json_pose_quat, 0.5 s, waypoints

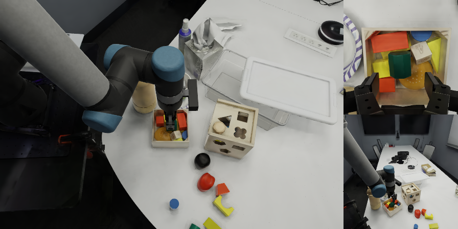R 463 -41 113, 1 0 -100, -6 -100 0, 56. Camera 446 -373 791, 3 45 -89, 100 -7 0
{"arm": {"position": [0.463, -0.041, 0.113], "rotation": [0.002, -1.000, 0.031, -0.003], "gripper": 0.056}}

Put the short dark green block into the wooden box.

{"arm": {"position": [0.463, -0.042, 0.129], "rotation": [0.000, -1.000, 0.031, -0.003]}}
